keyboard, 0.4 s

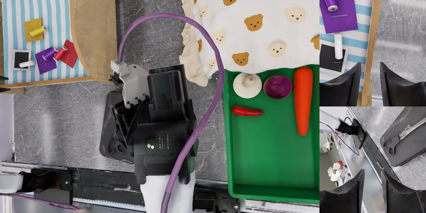R -217 424 -59, -88 48 3, 45 80 41, 29. L -686 494 73, 56 82 13, 18 3 -98, 31. Camera 675, -29 96 0, 96 29 0

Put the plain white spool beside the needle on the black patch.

L> d12 r7 s33
